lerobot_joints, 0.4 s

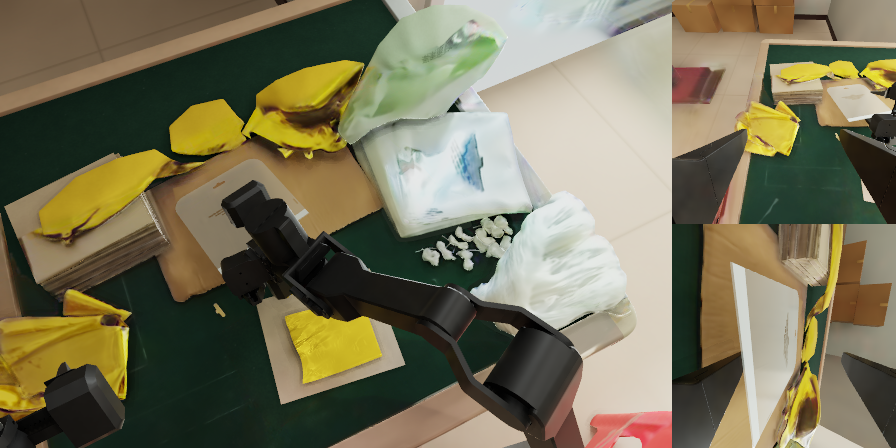R joints 23 121 75 14 7 -83, 536 -35 80, 82 21 -52, 52 9 85, 86. L joints 0 70 74 -44 0 0, 353 237 292, 78 0 -63, 0 -100 0, 86. Camera 138 4 787, 42 -20 -88, -46 -89 -2
{"right_j1.pos": 23.1, "right_j2.pos": 121.1, "right_j3.pos": 75.0, "right_j4.pos": 14.4, "right_j5.pos": 7.3, "right_j6.pos": -82.7, "right_grip.pos": 100, "left_j1.pos": -0.4, "left_j2.pos": 69.5, "left_j3.pos": 74.4, "left_j4.pos": -44.0, "left_j5.pos": 0.1, "left_j6.pos": -0.3, "left_grip.pos": 100}

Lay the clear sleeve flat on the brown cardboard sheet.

{"right_j1.pos": 22.9, "right_j2.pos": 123.4, "right_j3.pos": 79.2, "right_j4.pos": 8.0, "right_j5.pos": 6.7, "right_j6.pos": -82.2, "right_grip.pos": 100, "left_j1.pos": -0.4, "left_j2.pos": 69.5, "left_j3.pos": 74.4, "left_j4.pos": -44.0, "left_j5.pos": 0.1, "left_j6.pos": -0.3, "left_grip.pos": 100}
